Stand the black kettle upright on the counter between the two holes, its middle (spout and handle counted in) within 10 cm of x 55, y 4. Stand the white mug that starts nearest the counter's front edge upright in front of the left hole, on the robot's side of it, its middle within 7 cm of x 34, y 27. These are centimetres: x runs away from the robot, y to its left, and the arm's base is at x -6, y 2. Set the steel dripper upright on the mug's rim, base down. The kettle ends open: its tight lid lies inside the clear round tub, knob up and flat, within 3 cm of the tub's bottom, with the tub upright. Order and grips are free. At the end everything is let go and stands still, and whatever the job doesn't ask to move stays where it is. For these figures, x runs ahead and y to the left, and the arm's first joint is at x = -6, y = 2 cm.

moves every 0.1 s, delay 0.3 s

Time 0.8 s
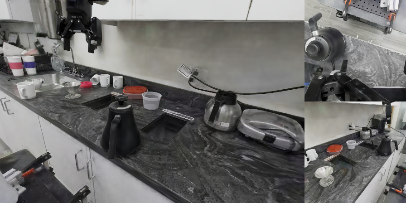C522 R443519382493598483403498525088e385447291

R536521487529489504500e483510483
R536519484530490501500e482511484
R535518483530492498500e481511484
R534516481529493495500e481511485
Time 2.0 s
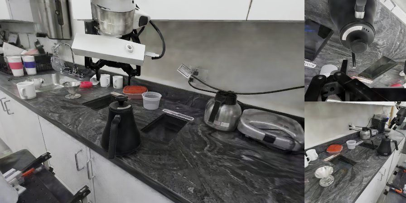C522 R474536366488587547401490493088e377452283

R504500496506500495500e492505496
R502498499505500497500
R502497500504500497500
R502497500503500498500
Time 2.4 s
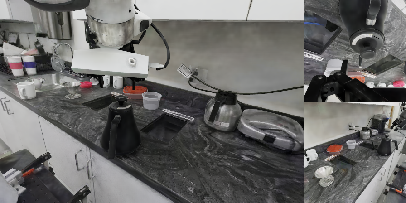C522 R478538362494584554400497493088e374454282

R502498500503500498500
R501498499502500498500
hold
hold
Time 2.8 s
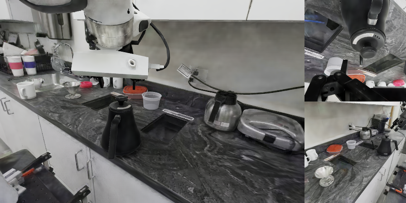C522 R478538362495583556400499493088e374454281

hold
hold
hold
hold
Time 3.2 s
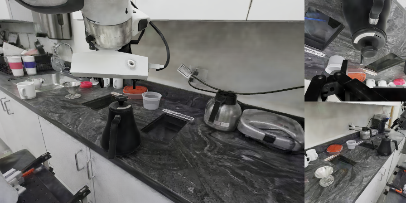C522 R478538362496582557400500493088e373455281

hold
R501506505
R500511509
R500519515500500500489
R499523520499500501489
R499520518499499501492
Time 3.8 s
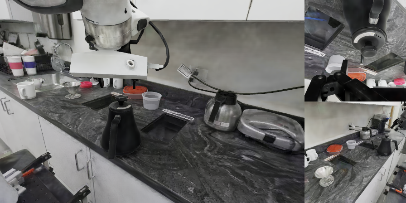C522 R478538362496582557400501493088e373455281

R500519517498499501494
R501517516499499500493
R501515515499499500493
R500514514
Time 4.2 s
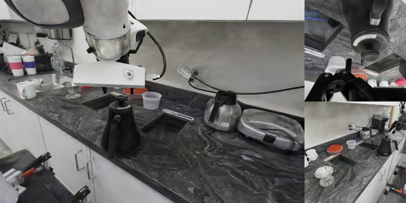C522 R478543366497581558400501494077e375454281

R500511511
R501509510
R501509510
R501509511
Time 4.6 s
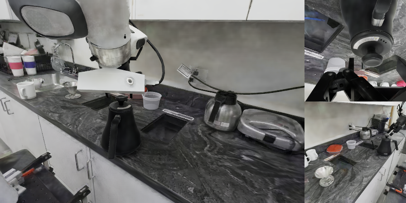C522 R478547369497581558400501494070e379452282

R500510511
R500508510e511493511
R500506508e509494510
R501504506
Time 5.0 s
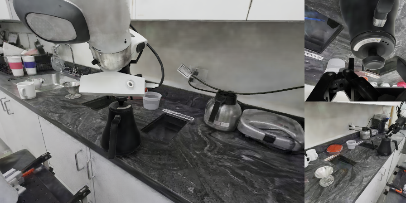C522 R478549371497581558400501494070e381451283

R501503504
R502502503
R502501503
R502501503
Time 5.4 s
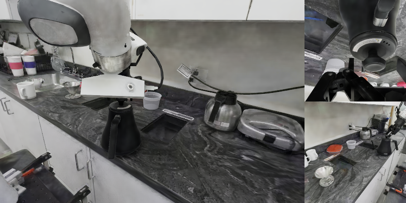C522 R477550372497581558400500494070e382450284

R502500502
R502499502
R503499501
R502498500
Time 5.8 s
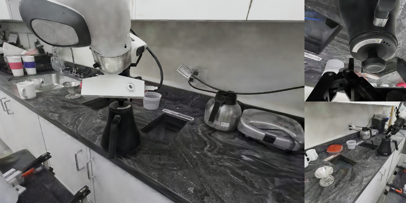C522 R477551373496582558400501493070e383450285

hold
hold
hold
hold
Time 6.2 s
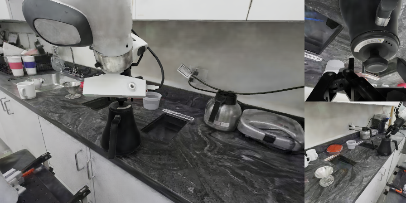C522 R478551373497582557400501493070e383449286

hold
R498500500500500501460
R498500500500500501460
R498500500500500501460
R498500500500500501460
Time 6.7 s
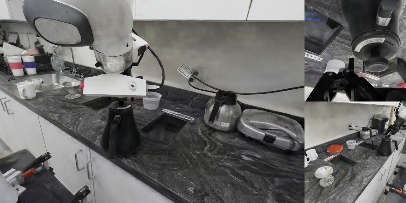C522 R478551373497582557400501493068e384449286

R498500500500500501460
R499500500500500501462
R499500500500500501462
R499500500500500501462
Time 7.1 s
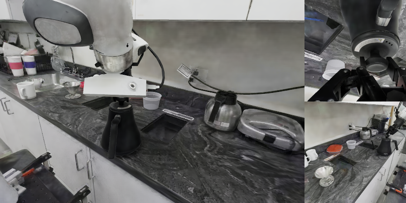C522 R478551373497582557400501493038e384449286

hold
hold
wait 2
R500499500500500503490
R501498500500500506490
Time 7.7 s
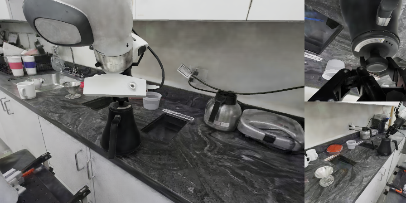C522 R478551373496582557400501493038e384449286

R503497500499500510490
R505497500499501512490
R507496501498501513490
R509497501498501513490
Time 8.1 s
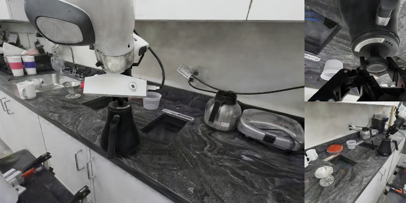C522 R477551373493582557400497492038e385449286

R509498502498500513490
R510498503498500513490
R510498504498500512490
R511498504498501511490
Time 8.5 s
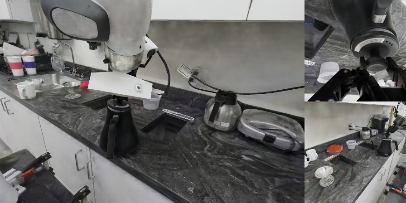C522 R477549372482580557402484492038e389447290

R511491504498501507490
R510483504499501504490
R510476504
R509470504
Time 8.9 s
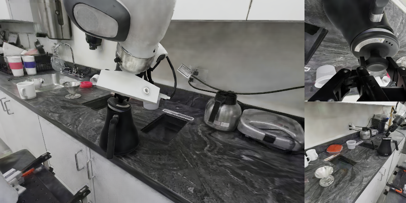C522 R479548372472578556405471492038e396445295

R507477502
R504485501
R501492500
R500496499
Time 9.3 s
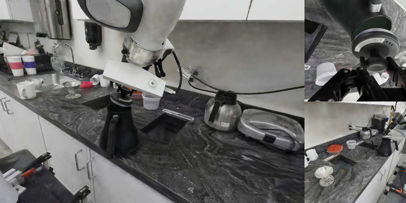C522 R481543373469577556406468493038e398444296

R499497499
R499497499
R499498499
R500499500
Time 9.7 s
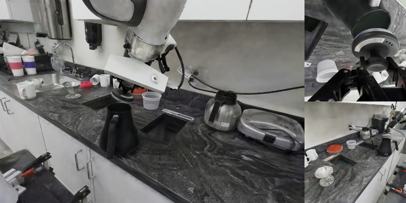C522 R482541373469577556406468493038e397444296

hold
R500502500
R500503500
R501503500
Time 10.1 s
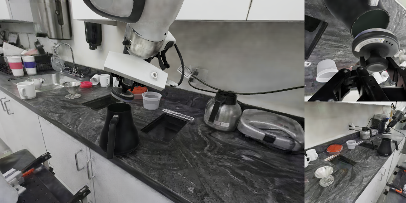C522 R482539373470578556405468493038e397445295

R501503500
R501503500
R501503500
R501502500
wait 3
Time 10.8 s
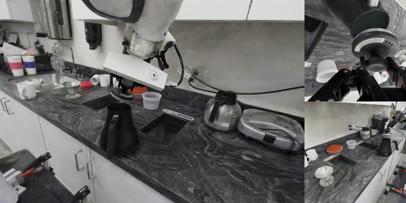C522 R481540373470578555405469493038e396445295

hold
R504500504500500499490e503499503
R514502514498503498490e510497510
R529505530497506496490e520495522
R544509550495510494490e533493538
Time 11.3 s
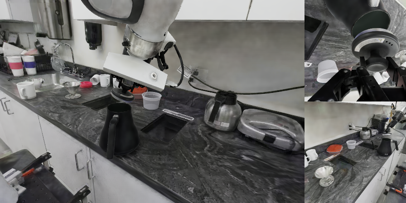C522 R482540373471578555405469494038e397445295

R557513572494513493490e544493556
R563519592493514491490e552495575
R563526608493516491490e556501590
R558534620494516490490e554509601
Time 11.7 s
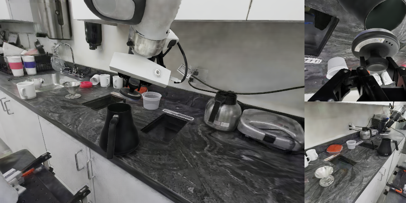C522 R489541380480580556403475501038e400444298

R541530590496512494490e541510580
R533535593498512494490e537517581
R527537594500513494490e531524580
R520537602502515492490e524530584
